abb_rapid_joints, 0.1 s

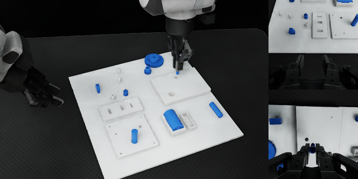R joints 7 30 2 -110 -2 130 37, 579 -169 82, -16 -3 -99, -94 -31 16, 12. L joints 31 7 -30 -149 -73 143 93, 444 168 108, 20 -61 -76, -95 -31 1, 34. Camera -119 -2 700, 70 -4 -72, -5 -100 0
T_ROB_R: MoveAbsJ [6.5,29.7,2.0,-109.9,-2.3,130.3,36.7], vmax, fine, tool0;
T_ROB_R: g_MoveTo 11.6;
T_ROB_L: MoveAbsJ [30.8,7.3,-29.7,-148.5,-73.0,143.5,93.5], vmax, fine, tool0;
T_ROB_L: g_MoveTo 34.1;

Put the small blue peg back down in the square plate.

T_ROB_R: MoveAbsJ [5.6,32.7,2.4,-107.3,-1.4,130.3,35.5], vmax, fine, tool0;
T_ROB_R: g_MoveTo 0.0;
T_ROB_L: g_MoveTo 34.2;
